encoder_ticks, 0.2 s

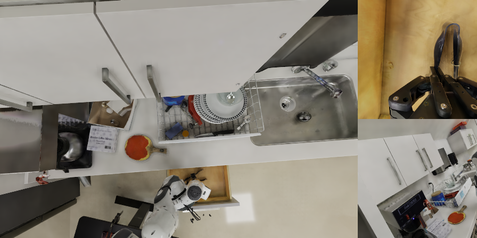R joints -18 58 -13 -107 23 168 15, 494 -336 -138, 1 -10 -99, 89 45 -3, 8. Camera 670 -182 1167, 16 3 -99, 19 -98 1
1844,2710,1903,835,2313,3955,2220,8

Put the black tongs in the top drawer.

1839,2681,1909,810,2326,3954,2202,34
